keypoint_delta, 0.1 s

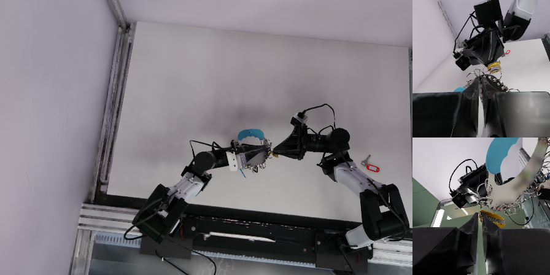R 223 1150 238, -100 0 9, -3 95 -32, 2. L 172 1152 240, 97 -19 17, 21 26 -94, 2. Camera 1369, 0 97 23, 100 0 0

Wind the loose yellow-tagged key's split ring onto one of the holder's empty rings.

R500498499499505497500496500 L500500500499499504501501496
